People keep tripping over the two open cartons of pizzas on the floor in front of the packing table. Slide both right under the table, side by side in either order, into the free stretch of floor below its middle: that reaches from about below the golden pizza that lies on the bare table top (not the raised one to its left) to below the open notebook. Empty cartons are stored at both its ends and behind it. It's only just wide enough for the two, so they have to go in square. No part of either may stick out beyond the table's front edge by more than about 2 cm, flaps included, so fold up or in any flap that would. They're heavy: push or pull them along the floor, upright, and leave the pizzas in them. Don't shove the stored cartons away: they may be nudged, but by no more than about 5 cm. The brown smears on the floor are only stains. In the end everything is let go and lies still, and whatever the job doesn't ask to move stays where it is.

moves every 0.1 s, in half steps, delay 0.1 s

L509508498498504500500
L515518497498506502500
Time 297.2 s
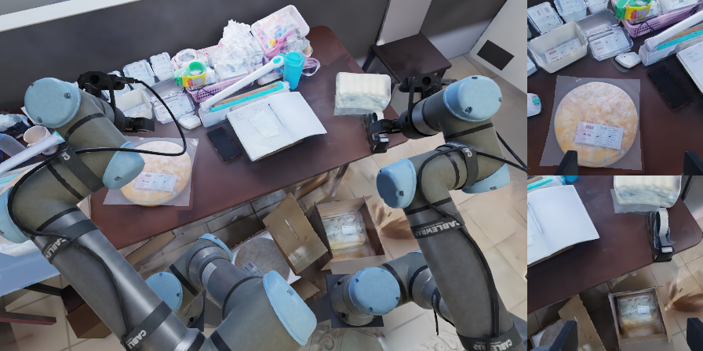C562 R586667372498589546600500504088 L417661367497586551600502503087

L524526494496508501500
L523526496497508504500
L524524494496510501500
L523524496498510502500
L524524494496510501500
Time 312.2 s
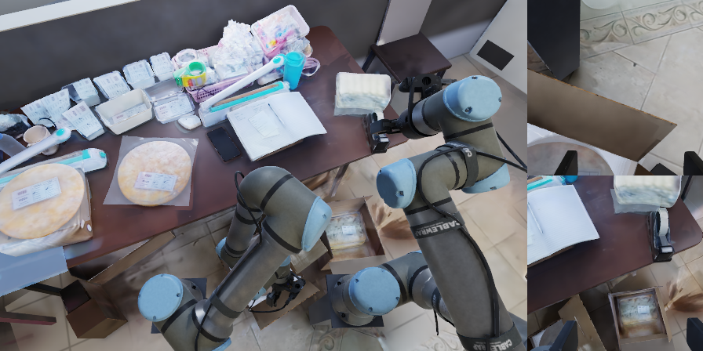C562 R586668372498589546600500504088 L520834285507594467439478424087

L508528481501508496500
L508526481499508496500
L508528481499508496500
L509528483499510496500
L508528481501510496500
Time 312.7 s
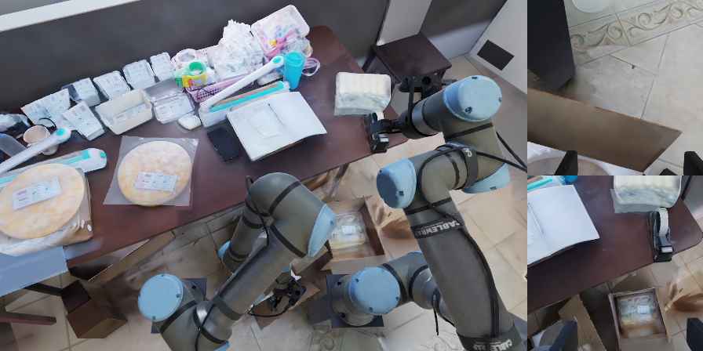C562 R586668372498589546600500504088 L521840281507594467433480428087

L508528481501510496500
L508528481501510496500
L507526483501508496500
L509526483501508496500
L508526481499508496500
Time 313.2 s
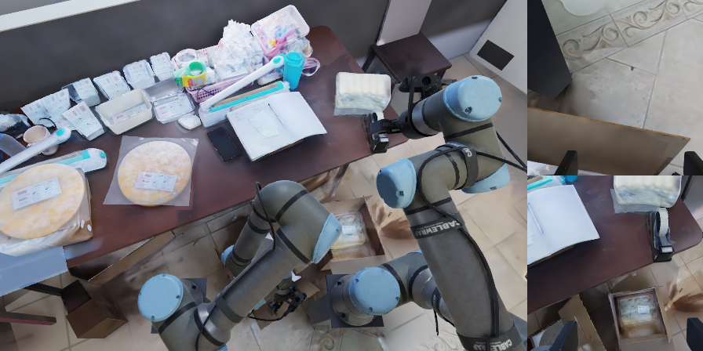C562 R586668372498589546600500504088 L523846277508594467428482433087

L510528482499510494500
L508528481499510494500
L510528482501510494500
L510528482501508496500
L510528482501508494500
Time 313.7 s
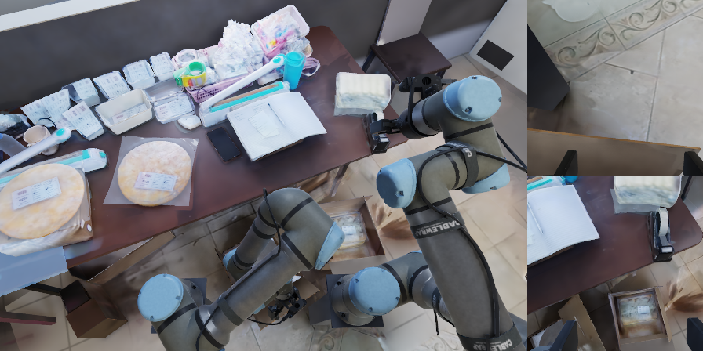C562 R586668372498589546600500504088 L525852273509594466423485439087

L507528483501508494500
L504518489501506496500
L506516491500506498500
L508516491499504496500
L509520487499506496500
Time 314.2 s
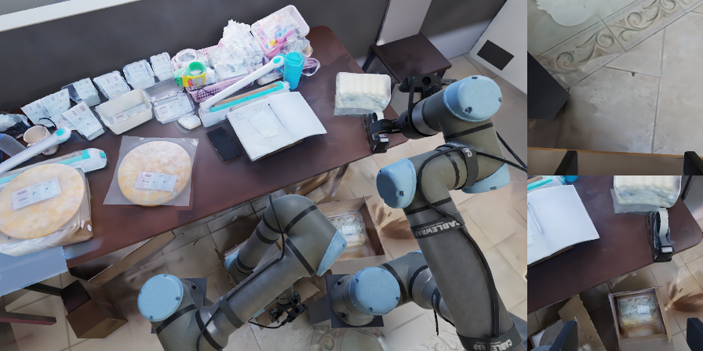C562 R586668372498589546600500504088 L526857271510594466419488442087

L507518487501506496500
L508516489501506496500
L506516491
L505514493501504496500
L505512493
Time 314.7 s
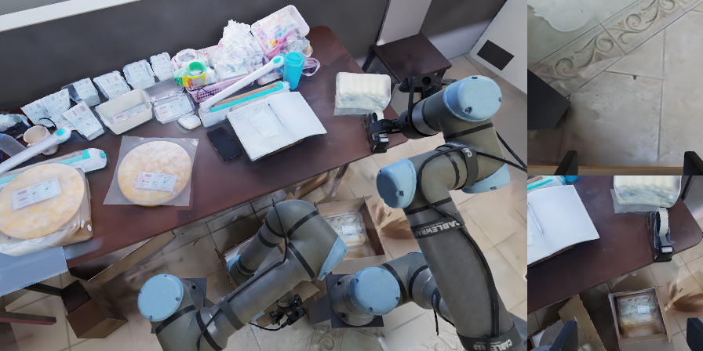C562 R586668372498589546600500504088 L527861268512593466417490445087

L505510493500504498500
L505510495
L503510494498504498500
L503508494
L503508494
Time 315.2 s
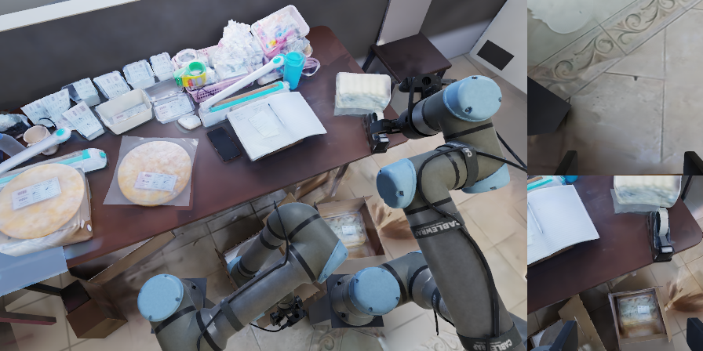C562 R586668372498589546600500504088 L528863267512593465415491447087

L503506496500502498500
L503506496
L503506496
L503506496
L503506494500502498500
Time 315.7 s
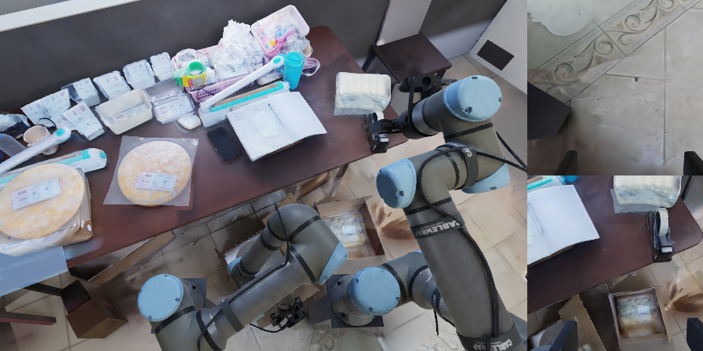C562 R586668372498589546600500504088 L529864266513593465415492448087

L503504496
L503506496
L503506496
L503506496500502498500
L503506496
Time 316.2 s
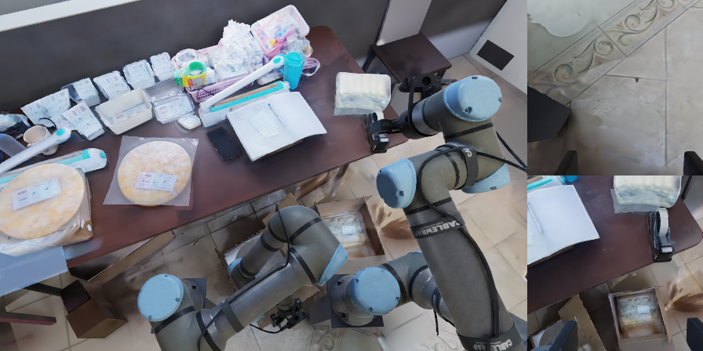C562 R586668372498589546600500504088 L529865266513593465414493449087

L503506496
L503504496
L503502496
hold
hold
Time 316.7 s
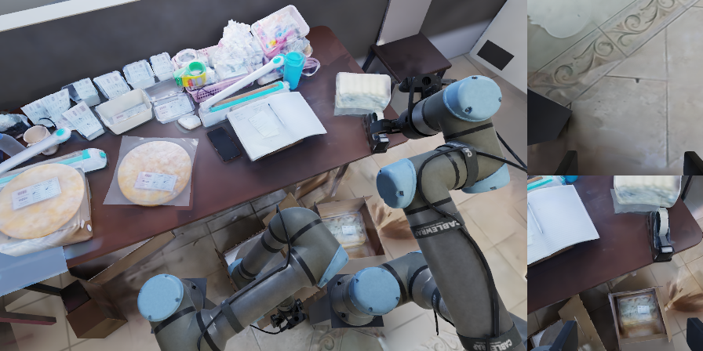C562 R586668372498589546600500504088 L530866265513593466414494450087

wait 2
L498514500
L496524501500502498500
L496534501
L497532504
L497532504
L495530505
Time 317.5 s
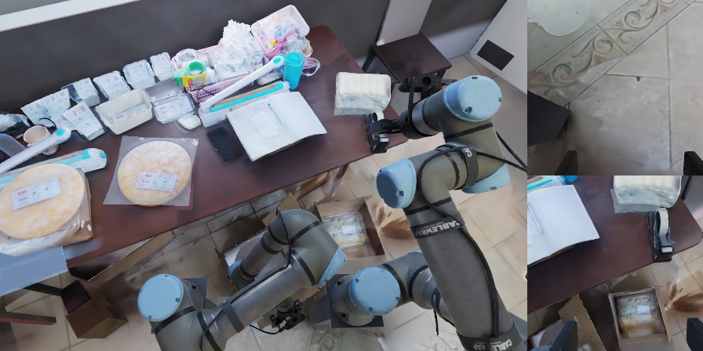C562 R586668372498589546600500504088 L529871265514593465413495451087

L492530509
L490530510
L492524509
L482500527504500503500
L475474546507500504500
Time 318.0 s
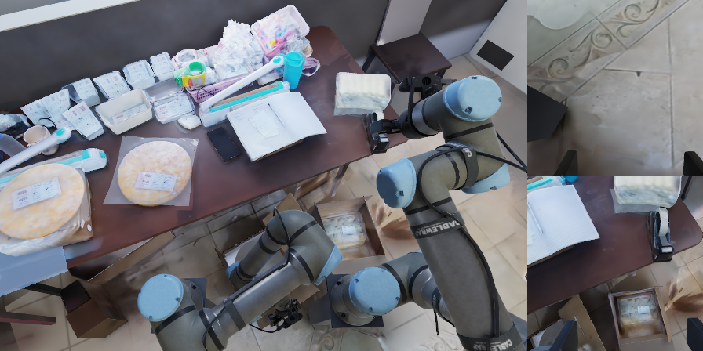C562 R586668372498589546600500504088 L527877267514593466413495451087

L470468549507500504500
L478480540506502503500
L482490531504502503500
L484488529
L484488528504500503500
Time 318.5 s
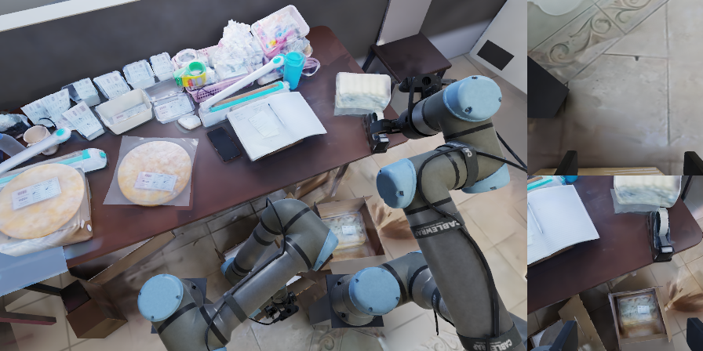C562 R586668372498589546600500504088 L522873275511594469413494451088

L486490528
L484490529504500503500
L482492531
L482492531504500503500
L484494528
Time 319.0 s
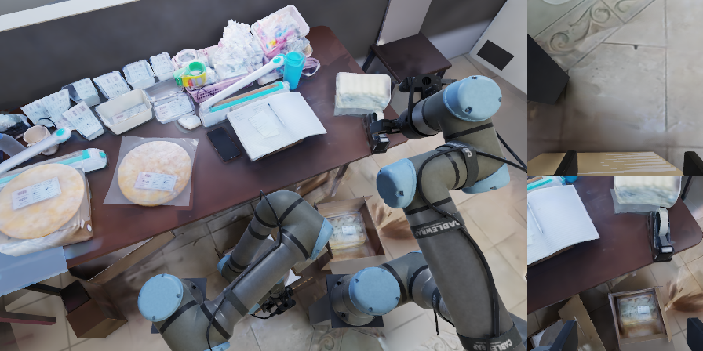C562 R586668372498589546600500504088 L518871281510595471413494451088

L484494528504500503500
L484496529504500503500
L482498531
L482498531504500501500
L482498527
